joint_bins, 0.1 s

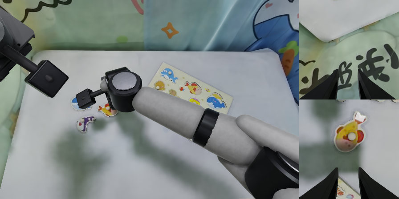R joints -49 18 -66 -87 -26 37 -73, 469 9 57, 0 6 -100, 94 33 2, 28. L joints -116 40 -105 -98 6 17 -69, 446 185 313, 21 36 -91, -87 50 0, 27. Camera 251 -48 607, 37 -7 -93, -5 -100 6

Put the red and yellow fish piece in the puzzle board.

128 122 126 133 126 128 127 81 128 128 128 128 128 128 128 80
